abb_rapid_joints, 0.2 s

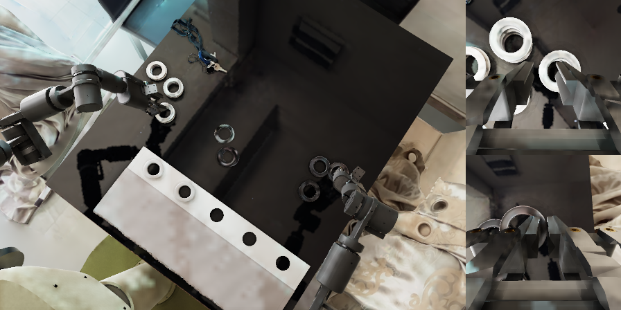R joints -30 79 67 -43 21 76 11, 698 -348 48, 39 -3 -92, -8 -100 0, 9. L joints -125 -78 129 -96 -31 94 -5, 553 278 60, 28 -22 -93, -62 -78 0, 28. Camera 365 -145 1202, 16 11 -98, 58 -82 0
T_ROB_R: MoveAbsJ [-30.4,79.1,67.3,-42.7,20.5,75.9,11.4], vmax, fine, tool0;
T_ROB_R: g_MoveTo 9.3;
T_ROB_L: MoveAbsJ [-125.0,-77.6,128.6,-95.7,-31.0,93.8,-5.1], vmax, fine, tool0;
T_ROB_L: g_MoveTo 28.5;

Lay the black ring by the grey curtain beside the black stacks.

T_ROB_R: MoveAbsJ [-30.3,79.2,73.6,-36.7,16.2,74.5,9.6], vmax, fine, tool0;
T_ROB_R: g_MoveTo 6.6;
T_ROB_L: g_MoveTo 30.3;
